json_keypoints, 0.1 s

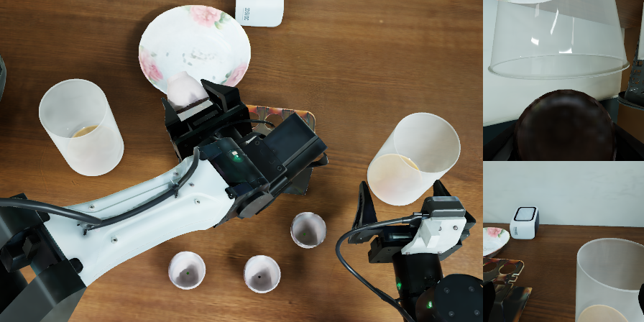R 245 -238 183, 99 7 -9, 6 -100 -4, 99. L 364 54 206, 82 50 -28, -52 85 -3, 55. Camera 4 3 856, 38 -4 -92, 1 -100 4
{"right": {"points": [125.7, -245.8, 194.6, 241.2, -178.5, 186.1, 248.6, -297.1, 180.8]}, "left": {"points": [265.8, -6.1, 239.7, 344.7, 85.7, 205.4, 384.2, 21.6, 207.4]}}

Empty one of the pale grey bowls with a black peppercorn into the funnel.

{"right": {"points": [125.7, -245.8, 194.7, 241.2, -178.5, 186.2, 248.7, -297.1, 180.9]}, "left": {"points": [265.0, -9.7, 243.2, 345.8, 81.6, 215.3, 382.4, 20.9, 212.7]}}
